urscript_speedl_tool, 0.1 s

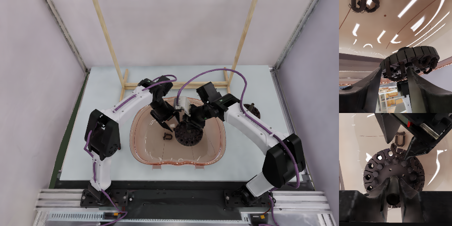R 52 802 426, -68 73 7, 13 3 99, 15. L -10 836 447, 32 94 -8, 76 -20 62, 41. Camera 976, -3 85 52, 100 4 0

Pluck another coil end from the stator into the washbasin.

speedl(in_tool([0.000, 0.000, 0.000, 0.00, 0.00, 0.00]), a=5) # right
rq_move(255) # right
speedl(in_tool([-0.009, 0.005, -0.013, -0.03, 0.02, -0.01]), a=5) # left
rq_move(137) # left
